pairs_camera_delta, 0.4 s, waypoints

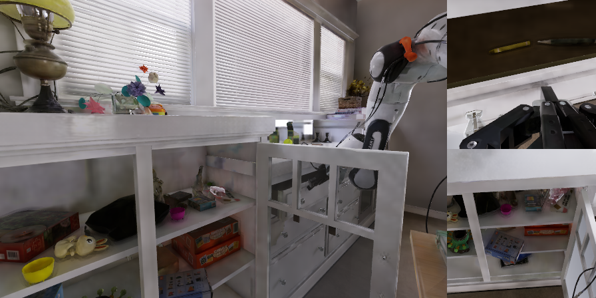R 418 186 1048, -31 66 68, 88 -8 48, 0. Camera -28, -1 -99 -11

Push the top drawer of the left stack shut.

position x=-35 y=+4 z=+57 rotation rx=+7.3 ry=-6.6 rz=+0.0
